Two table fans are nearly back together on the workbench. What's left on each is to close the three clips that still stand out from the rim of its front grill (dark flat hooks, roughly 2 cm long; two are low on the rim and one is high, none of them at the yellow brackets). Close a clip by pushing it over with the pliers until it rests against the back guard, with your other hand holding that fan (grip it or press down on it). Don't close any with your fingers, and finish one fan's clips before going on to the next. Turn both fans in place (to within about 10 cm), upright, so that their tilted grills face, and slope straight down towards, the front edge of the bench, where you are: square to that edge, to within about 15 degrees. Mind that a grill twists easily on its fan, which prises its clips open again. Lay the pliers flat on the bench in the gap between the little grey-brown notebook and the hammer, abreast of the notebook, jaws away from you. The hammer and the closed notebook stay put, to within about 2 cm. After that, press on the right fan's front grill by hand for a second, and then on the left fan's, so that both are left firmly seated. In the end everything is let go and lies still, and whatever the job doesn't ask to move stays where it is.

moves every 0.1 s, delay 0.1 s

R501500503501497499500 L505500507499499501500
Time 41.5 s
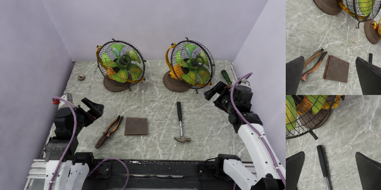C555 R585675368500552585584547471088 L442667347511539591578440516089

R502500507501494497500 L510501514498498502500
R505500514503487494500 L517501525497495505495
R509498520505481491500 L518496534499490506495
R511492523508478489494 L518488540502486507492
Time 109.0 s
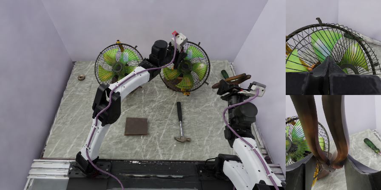C555 R597650374519485597593534488046 L554647417584507553553501415000

R508501513499502516490 L500536496491500508500
R501501511499501512490 L500536496491500508500
R495501510500499509490 L500535497491500507500
R491502510500498507490 L500535497491500507500
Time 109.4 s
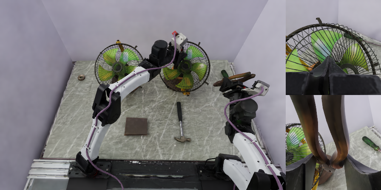C555 R601651377526487596589543482046 L554647417584507553553501415000

R489502510500497506490 L500535497491500508500
R487502510500496506490 L500536496491500508500
R485503510500495506490 L500536496491500508500
R486502508500495506490 L500535496491500507500
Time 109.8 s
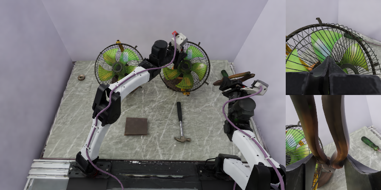C555 R602652379528487595588544480046 L554647417584507553553501415000

R487500506500496505490 L500536496491500508500
R488500504500496505490 L500536496491500508500
R488499504500496505490 L500536496491500508500
R488501504499495505490 L499535497491500508500
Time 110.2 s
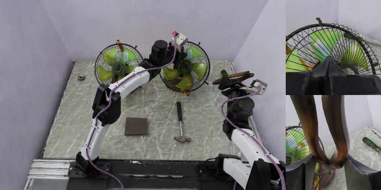C555 R601652380528486595587545481046 L554647417584507553553501415000

R488503504498495505490 L500535497491500508500
R489503503498495504490 L500535497491500508500
R492503503498496503490 L500535496491500507500
R495505502497498501490 L500535496491500508500
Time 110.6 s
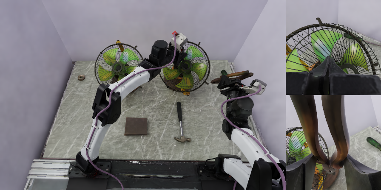C555 R599651380526486595586548483046 L554647417584507553553501415000

R497506501497498500490 L500535496491500508500
R498505501 L500536496491500508500
R499503500 L500535497491500508500
L500535497491500507500
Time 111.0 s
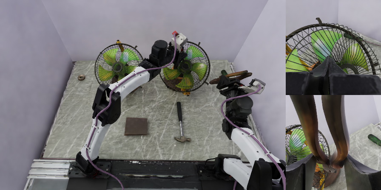C555 R598653381525488596586549483046 L554647417584507553553501415000

L500535497491500508500
L500535496491500508500
R501498500 L500535496491500508500
L500535496491500508500
